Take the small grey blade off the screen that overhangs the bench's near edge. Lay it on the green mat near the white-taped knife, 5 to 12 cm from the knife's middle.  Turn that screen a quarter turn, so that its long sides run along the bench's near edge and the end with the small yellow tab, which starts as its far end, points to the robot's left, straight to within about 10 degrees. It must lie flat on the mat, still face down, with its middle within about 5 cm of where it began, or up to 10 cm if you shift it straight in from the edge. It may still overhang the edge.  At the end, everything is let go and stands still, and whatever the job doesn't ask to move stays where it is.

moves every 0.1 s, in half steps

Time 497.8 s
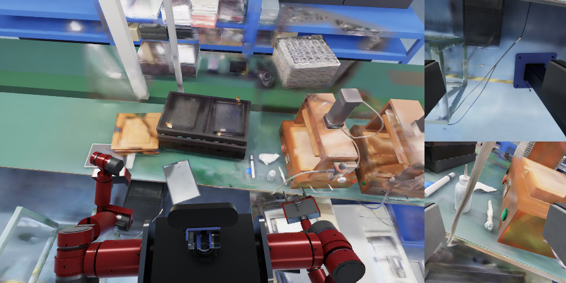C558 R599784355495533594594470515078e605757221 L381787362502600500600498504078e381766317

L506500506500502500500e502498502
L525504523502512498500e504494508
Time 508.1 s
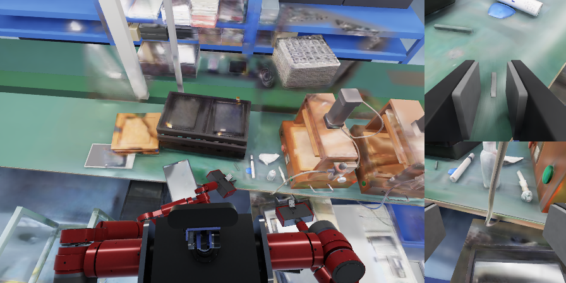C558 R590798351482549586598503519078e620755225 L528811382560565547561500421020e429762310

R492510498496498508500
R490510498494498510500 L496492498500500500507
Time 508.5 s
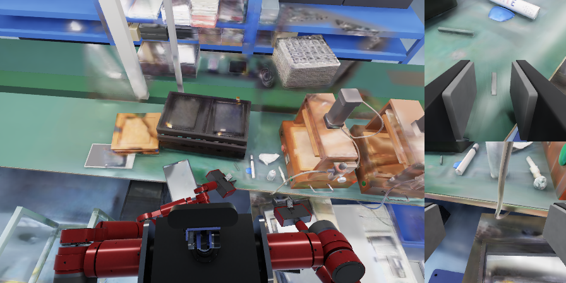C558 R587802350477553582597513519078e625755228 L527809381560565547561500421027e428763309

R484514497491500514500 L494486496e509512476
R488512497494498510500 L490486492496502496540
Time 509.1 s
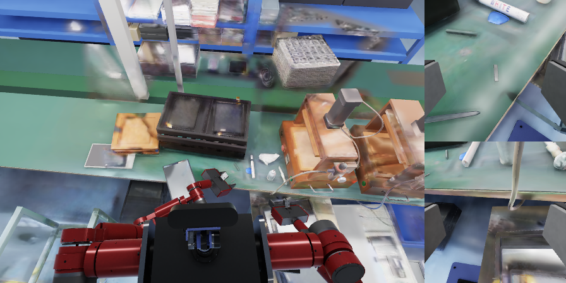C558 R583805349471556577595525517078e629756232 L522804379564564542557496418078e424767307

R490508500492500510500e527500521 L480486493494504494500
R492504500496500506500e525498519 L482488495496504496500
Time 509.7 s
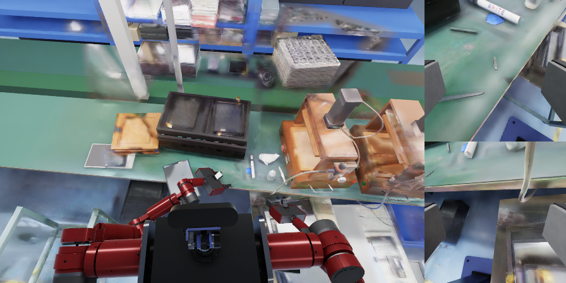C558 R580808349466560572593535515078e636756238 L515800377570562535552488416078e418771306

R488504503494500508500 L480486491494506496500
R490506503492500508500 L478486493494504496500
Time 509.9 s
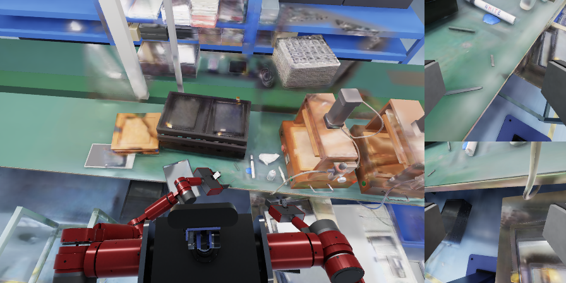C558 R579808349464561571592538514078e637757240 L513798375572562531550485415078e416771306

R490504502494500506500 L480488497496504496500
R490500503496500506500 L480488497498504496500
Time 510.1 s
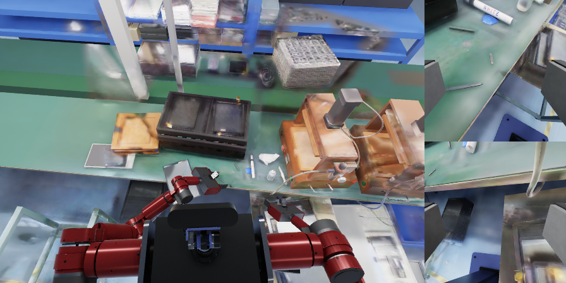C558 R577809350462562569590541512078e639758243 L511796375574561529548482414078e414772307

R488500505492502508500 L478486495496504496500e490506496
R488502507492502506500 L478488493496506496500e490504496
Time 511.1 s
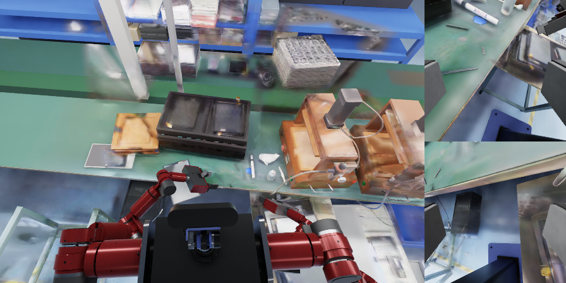C558 R570810353457568559585553501078e642762257 L499789370581556515537470412078e404773308

R483496511492502504500 L476488495496506496500
R483494511492502504500 L476488495496504496500
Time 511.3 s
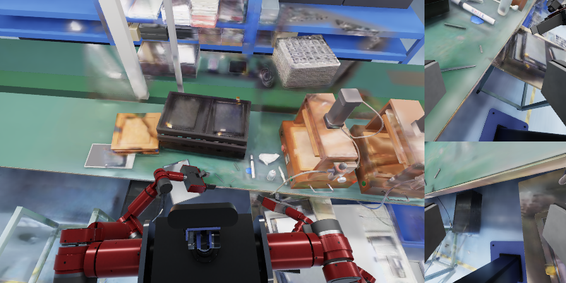C558 R568809354456570557584554499078e641763260 L497788369583555513535468412078e402773309

R486496509492502504500 L480488497496502496500
R487494513492504504500 L480490495496504496500
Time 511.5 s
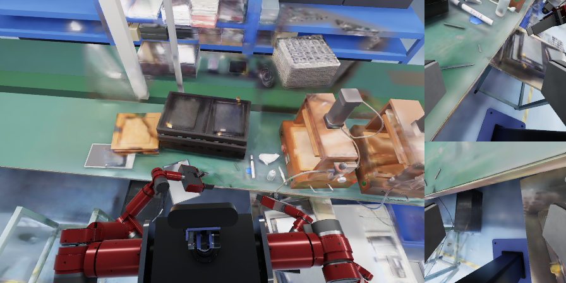C558 R567809354456571555584554497078e641764263 L495787369583554511534466412078e400773309

R483492515492504504500 L478488495496504496500
R481492515492504502500 L474488495494504496500
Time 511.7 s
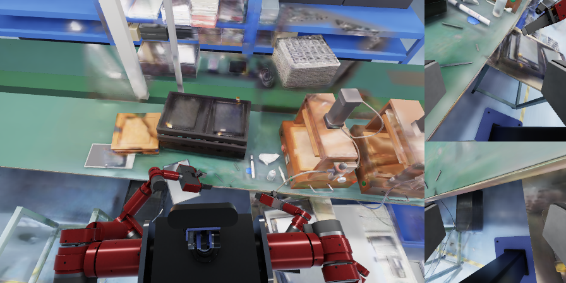C558 R566809355456573553583555493078e640766266 L493785368585553509532464412078e398773309

R481492515492504502500 L474488495494504496500
R479490517492504502500 L476488497496504496500
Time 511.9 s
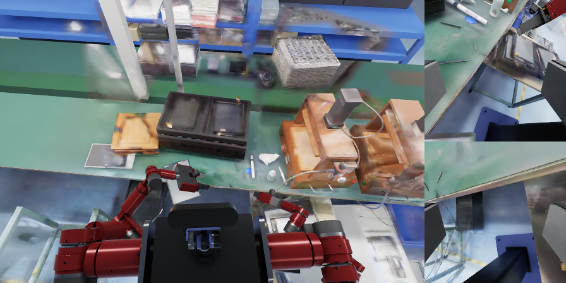C558 R563808357457575550583555489078e637769271 L490784367586551505529461413078e396773310

R479492517492504502500 L476488495496504496500
R483492513494504502500e473520525 L480492495496504496500
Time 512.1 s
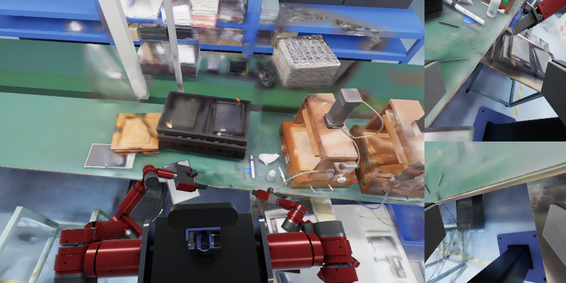C558 R561808359458577549583555486078e635771275 L488782366587549503526459413078e394773310

R485492513492504500500e469520524 L480492497496504496500
R481494513492504500500 L474490497494504496500
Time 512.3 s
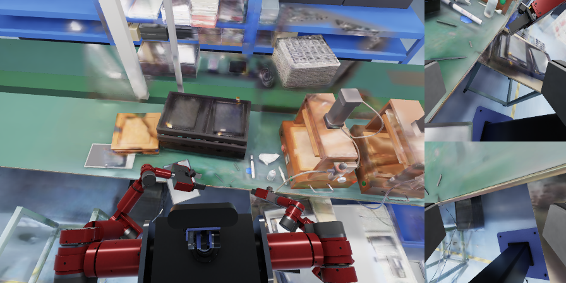C558 R560807360459578547583553483078e631773278 L485781366588548500524456413078e392772310

R479492517492506502500 L474490495494502496500
R479492515492506500500 L474490495494502496500
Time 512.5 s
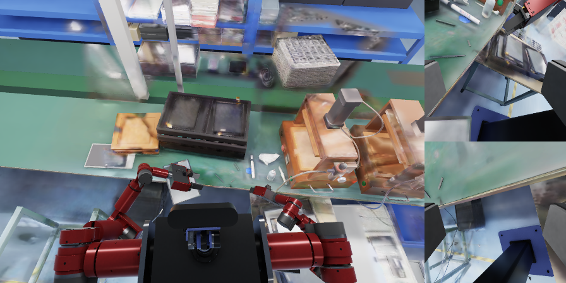C558 R559807361460580545582553479078e629774281 L483780365588547499523455414078e391772311

R481490517492506498500 L474490495494504494500
R481492515492506500500 L474490497496504494500
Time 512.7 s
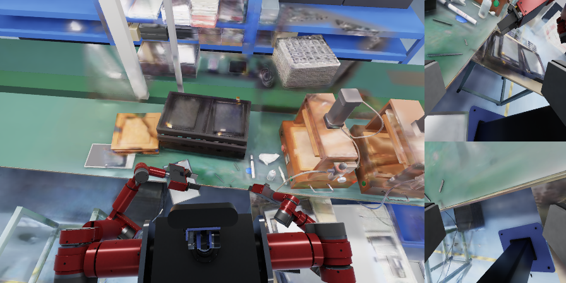C558 R556806363462582543582551475078e625775286 L480779364590544496520452415078e388772311

R483492513494504500500e465512522 L480494497496502498500
R483496511494504500500e461512522 L480494497494502498500
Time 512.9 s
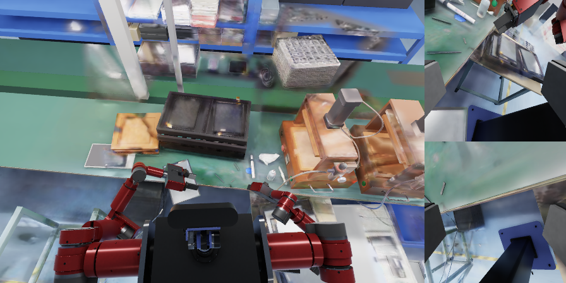C558 R556806363463583541582550473078e622776289 L478779364590543495519450415078e387772311

R479496513492506500500 L474492495494502496500
R483496513492506498500 L472492495494502496500
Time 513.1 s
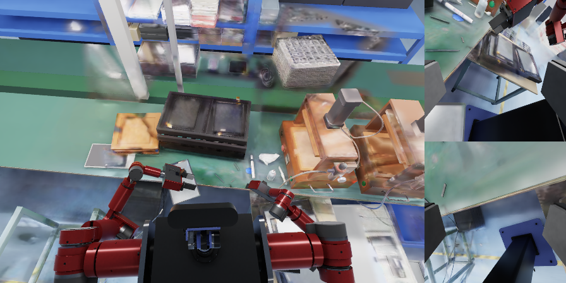C558 R554806364465585539582548469078e619777292 L476777363591542493517448416078e386772311

R481492515494506498500 L474494495494502494500
R481494513492506498500 L474494497494502494500
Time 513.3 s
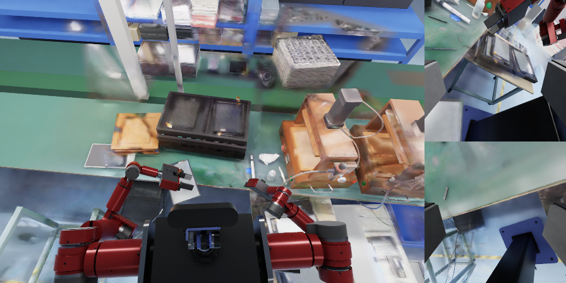C558 R552806366467587537581546465078e615777296 L472776362592538490514445418078e383772310

R481496513492506498500 L474494495492502496500
R485496511494506498500e461504520 L478494497494502498500
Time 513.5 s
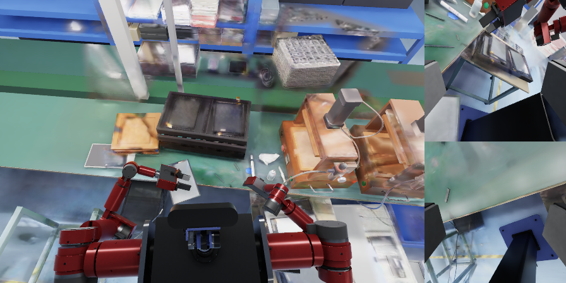C558 R550805367469588536581544461078e611777300 L470776361592537488513442419078e382772310

R486496509494506498500e461504518 L478496497496502496500
R482498509492506498500 L474496497494500496500
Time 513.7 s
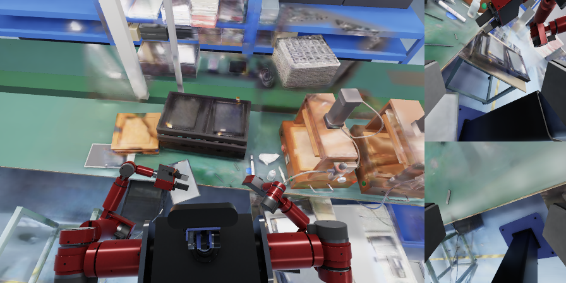C558 R549805368471590534581542458078e607777302 L467775361593535487511441420078e381772310

R483498511492506496500 L472498497492500496500
R483496513494506496500 L472498497492502496500
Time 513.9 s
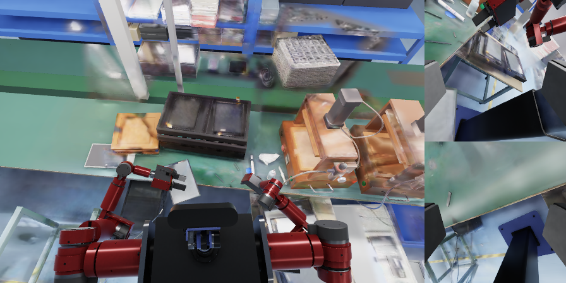C558 R547805369474591532580539455078e604776305 L464775360593533485509438422078e379771309

R481496513494506498500 L472498497492500496500
R483498511492506498500 L472496497494500496500
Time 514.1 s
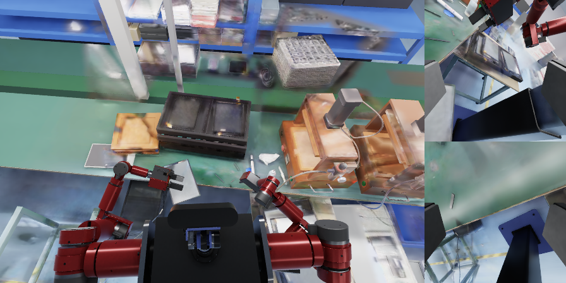C558 R546805371476592530580537452078e601776308 L461774360594530484508436424078e377771309

R486498509494506498500 L478498497494502496500
R486498509494506498500 L478500499494500496500
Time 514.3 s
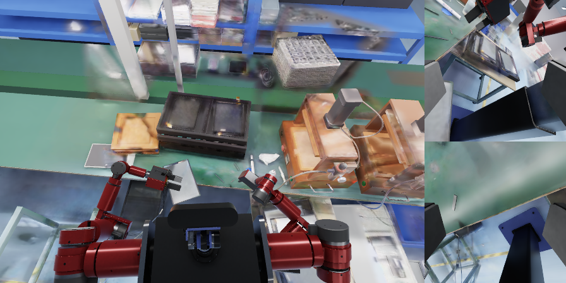C558 R545805371477593529579535450078e600775309 L460774359594529483507434425078e377771309

R486500507492506496500 L474502497492498496500
R484500509492508496500 L472504497490498496500
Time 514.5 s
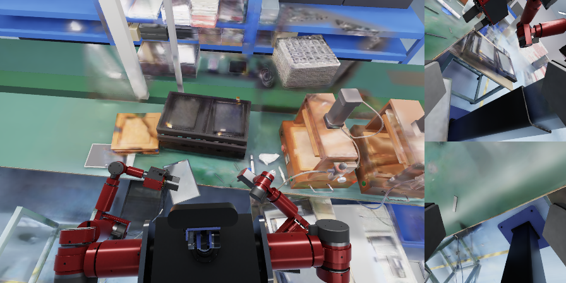C558 R543805372480595525578531446078e596774312 L456774359595526483506431428078e375771307

R483500511494508496500 L472502497492498496500
R484500509494506496500 L472502497492498496500
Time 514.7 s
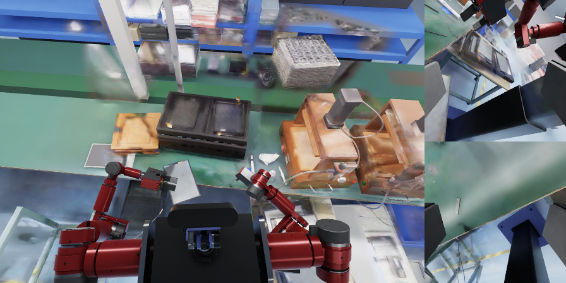C558 R541806373482596524577528443078e593773315 L453774358596524482505429430078e373771306

R484500509492506496500 L472504497490500496500
R488498507494504498500 L482502499494500498500
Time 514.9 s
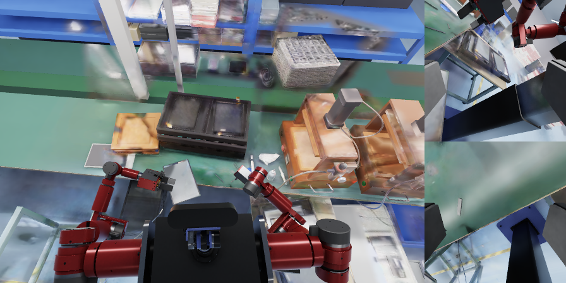C558 R540806374484596522576526440078e591771316 L451774358596522481504427432078e372771306

R488498507494506498500 L482504501494498498500
R486502507492508496500 L474506499492496498500
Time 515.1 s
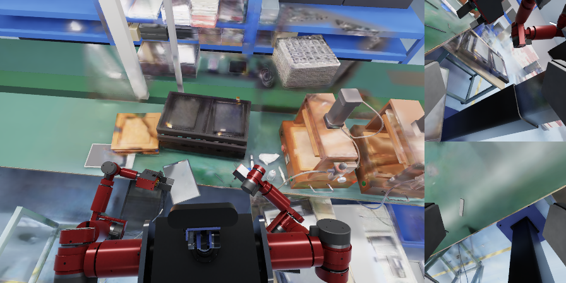C558 R539806375486597519575523437078e588770319 L448775358596520482503425434078e371771305

R482502509492508496500 L472508499492496498500
R484502509492508496500 L474508499490498496500
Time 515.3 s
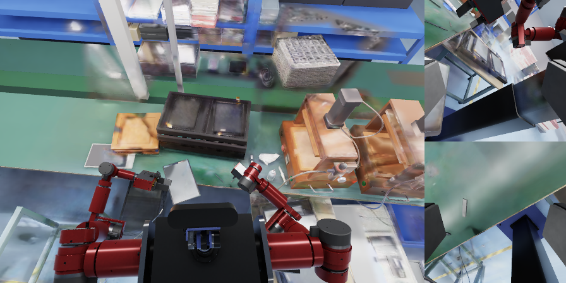C558 R537806376489598516573519434078e585768321 L445775358597518482503422437078e370772304

R484502509492508496500 L474508499490496496500
R484502509494508496500 L476508499492496498500
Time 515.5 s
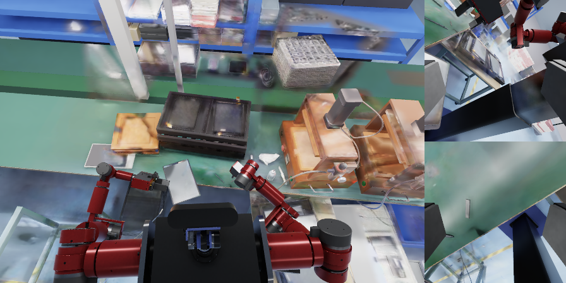C558 R536807377491599514571516431078e583766323 L443776357597516483503420440078e369772303

R484502507494508496500 L476510499490496498500
R486502507492508496500 L474510501490496498500
